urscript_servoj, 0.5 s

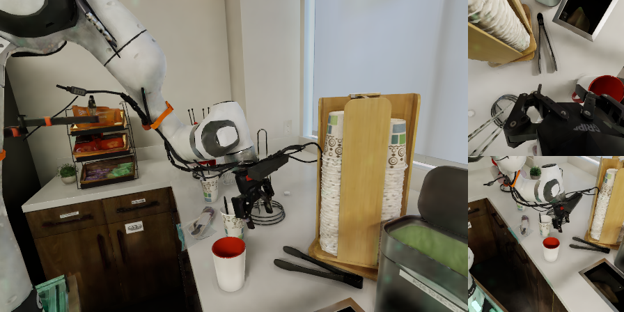R joints 9 13 -14 -130 -19 151 -89, 574 -72 133, 15 -22 -96, -98 -19 -11, 85. Camera 161 -549 503, 55 79 -27, 81 -58 -7
servoj([0.1538, 0.2319, -0.2356, -2.2630, -0.3261, 2.6412, -1.5493])
rq_move(12)

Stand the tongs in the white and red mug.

servoj([0.1503, 0.4111, -0.2884, -2.0799, -0.4516, 2.6128, -1.6028])
rq_move(11)
